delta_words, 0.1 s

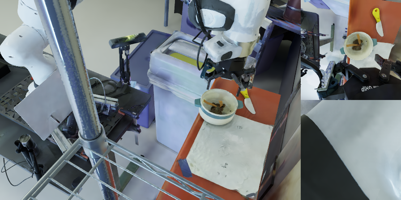R 227 575 575, -1 100 2, 95 1 -32, 85. Camera 696, 0 73 68, 100 0 0

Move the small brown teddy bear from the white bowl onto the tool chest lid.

R right 12 down 4 near 5 tipnear 1 cw 2
